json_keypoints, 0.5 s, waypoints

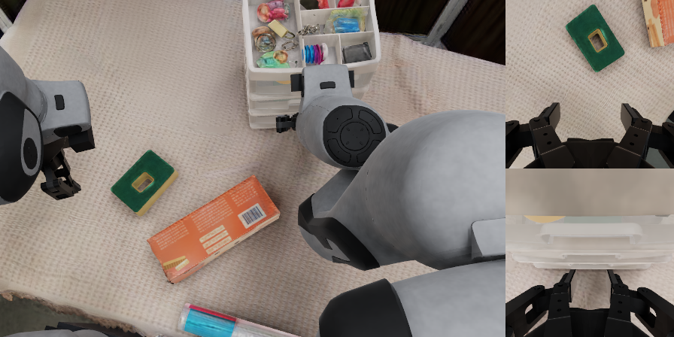R 506 -35 86, 46 14 -88, 29 -96 0, 36. L 310 326 151, 0 0 -100, -88 -47 0, 71. Camera 131 -15 843, 33 7 -94, 22 -98 0
{"right": {"points": [450.8, -51.7, 191.1, 498.1, -8.7, 85.8, 514.2, -62.0, 86.0]}, "left": {"points": [310.1, 325.8, 271.3, 270.2, 304.8, 151.3, 350.1, 347.2, 151.4]}}

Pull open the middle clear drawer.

{"right": {"points": [466.2, -46.4, 190.7, 513.6, -3.4, 85.5, 529.9, -56.6, 85.8]}, "left": {"points": [309.9, 325.6, 271.4, 270.1, 304.7, 151.4, 349.6, 346.9, 151.4]}}
